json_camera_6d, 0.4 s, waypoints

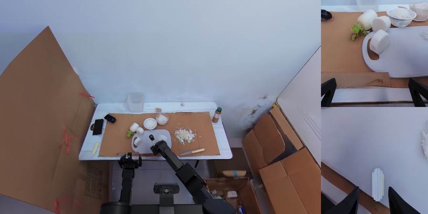R -39 323 1242, -26 35 90, 79 -46 41, 38. L -203 355 1179, 0 -44 90, 100 1 1, 99. Camera 1183, -1 -66 -75
{"right": {"position": [-0.039, 0.323, 1.242], "rotation": [-0.560, -0.813, 0.157, 0.787, -0.464, 0.406], "gripper": 0.038}, "left": {"position": [-0.203, 0.355, 1.179], "rotation": [0.015, -0.896, -0.445, 1.000, 0.014, 0.007], "gripper": 0.099}}

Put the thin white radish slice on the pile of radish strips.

{"right": {"position": [-0.037, 0.327, 1.256], "rotation": [-0.560, -0.812, 0.166, 0.792, -0.465, 0.397], "gripper": 0.039}, "left": {"position": [-0.203, 0.355, 1.179], "rotation": [0.015, -0.896, -0.445, 1.000, 0.014, 0.007], "gripper": 0.099}}
